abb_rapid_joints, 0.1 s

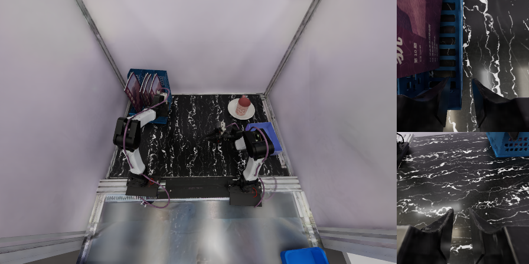R joints 14 106 29 67 -73 -6, 279 -68 106, 5 100 -4, 100 -5 -4, 23. L joints -10 107 71 -9 -6 -6, 473 240 89, 71 -1 -71, -2 -100 0, 33. Camera -189 -31 975, 50 2 -86, 5 -100 1
T_ROB_R: MoveAbsJ [13.6,105.6,29.5,67.0,-73.0,-6.5], vmax, fine, tool0;
T_ROB_R: g_MoveTo 23.4;
T_ROB_L: MoveAbsJ [-10.4,107.0,70.9,-9.3,-6.2,-5.9], vmax, fine, tool0;
T_ROB_L: g_MoveTo 33.2;

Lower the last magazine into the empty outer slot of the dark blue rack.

T_ROB_R: g_MoveTo 23.1;
T_ROB_L: MoveAbsJ [-10.5,106.8,68.9,-7.2,-6.4,-5.9], vmax, fine, tool0;
T_ROB_L: g_MoveTo 0.0;
